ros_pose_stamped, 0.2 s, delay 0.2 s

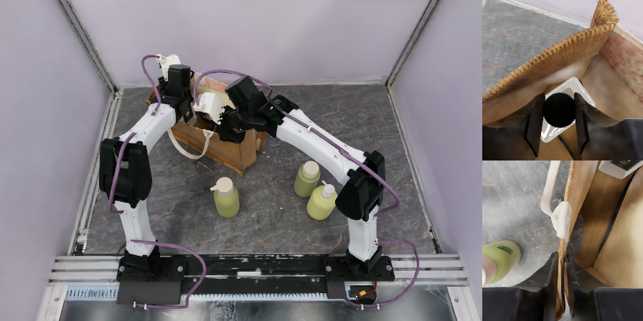R 333 87 246, 25 69 -69, 97 -22 12, 8. L 548 252 187, 82 29 -49, 34 -94 1, 34. Camera -171 18 979, 50 2 -87, 0 -100 -2
right_pose: {position: {x: 0.3330, y: 0.0868, z: 0.2462}, orientation: {x: -0.703, y: -0.591, z: -0.343, w: 0.200}}
right_gripper: {position: 0.0075}
left_pose: {position: {x: 0.5477, y: 0.2521, z: 0.1873}, orientation: {x: -0.851, y: -0.148, z: -0.497, w: 0.083}}
left_gripper: {position: 0.0337}

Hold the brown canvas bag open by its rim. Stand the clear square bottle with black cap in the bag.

right_pose: {position: {x: 0.3323, y: 0.0859, z: 0.2443}, orientation: {x: -0.706, y: -0.590, z: -0.338, w: 0.197}}
right_gripper: {position: 0.0000}
left_pose: {position: {x: 0.5462, y: 0.2523, z: 0.1856}, orientation: {x: -0.855, y: -0.147, z: -0.491, w: 0.084}}
left_gripper: {position: 0.0478}
